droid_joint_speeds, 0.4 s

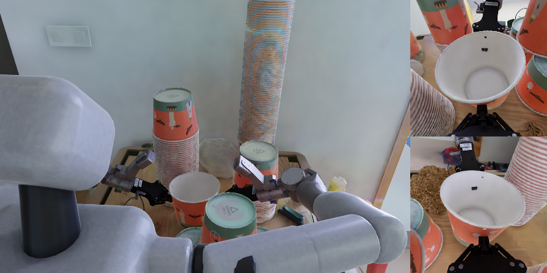R joints 83 68 -108 -78 60 -21 56, 460 -235 141, 21 85 -49, 98 -16 13, 0. L joints -60 33 76 -86 -42 15 -37, 467 -79 135, 11 -86 -49, -99 -6 -12, 0. Camera -281 -222 810, 86 4 -50, 5 -100 1

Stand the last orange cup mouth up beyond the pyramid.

[-0.07, -0.04, -0.03, 0.04, -0.03, -0.05, -0.07, 1.00, 0.05, -0.02, 0.03, 0.06, 0.04, -0.08, 0.01, 1.00]
